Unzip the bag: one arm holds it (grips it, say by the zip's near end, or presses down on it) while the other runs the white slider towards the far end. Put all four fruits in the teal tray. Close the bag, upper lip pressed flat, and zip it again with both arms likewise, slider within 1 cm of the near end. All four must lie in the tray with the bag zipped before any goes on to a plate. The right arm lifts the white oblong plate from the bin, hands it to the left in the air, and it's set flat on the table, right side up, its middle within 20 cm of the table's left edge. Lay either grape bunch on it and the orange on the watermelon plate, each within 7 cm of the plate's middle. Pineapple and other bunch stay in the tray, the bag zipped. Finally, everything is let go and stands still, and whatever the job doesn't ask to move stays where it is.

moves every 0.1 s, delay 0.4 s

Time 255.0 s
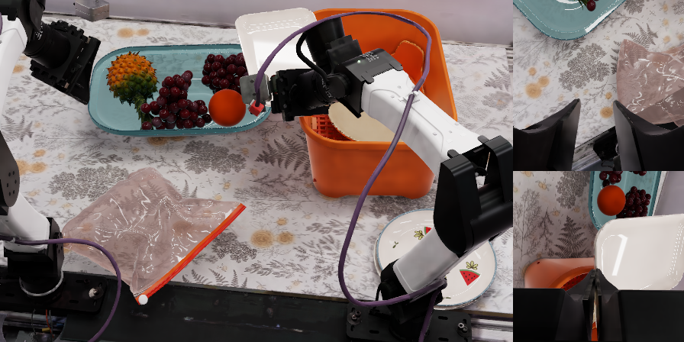C548 R511727494439569540482439577002 L429725501539583539581490442035

R462488471499483501499 L521486500492486488500
R474491479499488500499 L525485500491484486500
R486492488500493500499 L528484500490482484500
R496491497501497500499 L530484499488481482500
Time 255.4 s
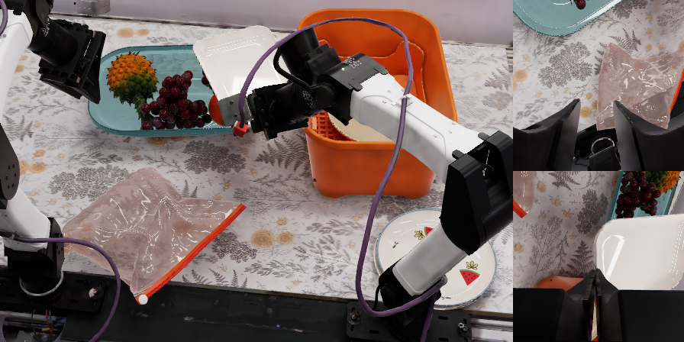C548 R499727484434570528469440574002 L433724501540584536587478455035

R499490500 L531483501488480481500
R499490500 L532482502488479481500
R498489500 L533482502488479481500
R498490501 L533481504489479481500
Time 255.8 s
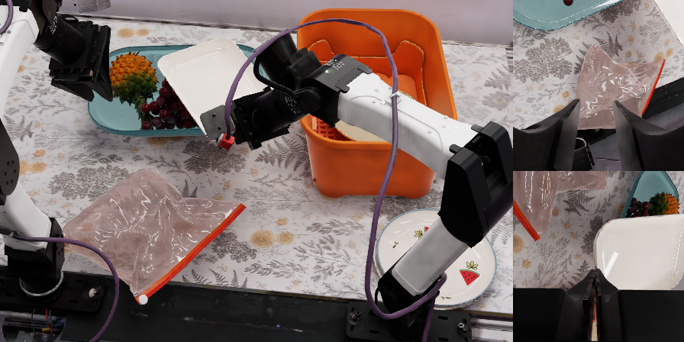C548 R493727479432571521462442572002 L439724500543584533589465473035

R498494501 L533481505489479481500
L531482506490480481500
R500503499 L529485506491482483500
R500503499 L525487505492484485500
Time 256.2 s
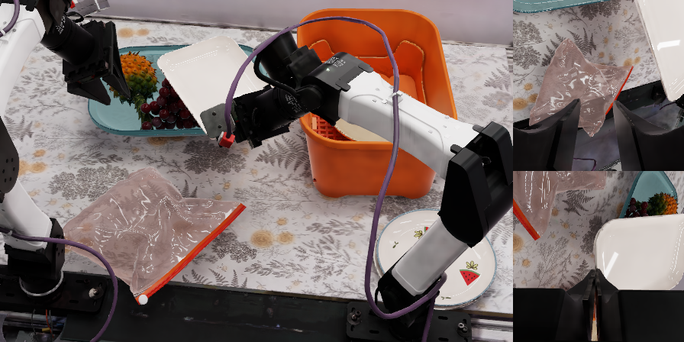C548 R493724479431570521462441571002 L447722498549582530586449500035

L519489504495489489500
L516489503497491490500
L515489503498493491500
L515490502498493490500
